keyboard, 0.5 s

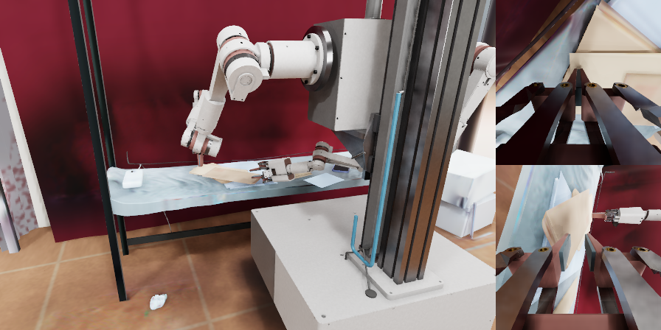R 27 471 1209, -67 35 66, -26 -94 23, 22. L -224 494 1398, 0 100 1, 93 0 -37, 0. Camera 530, 0 34 94, 100 0 0

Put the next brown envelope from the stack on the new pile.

R> d18 f25 s33 i14 e2 j15 z2
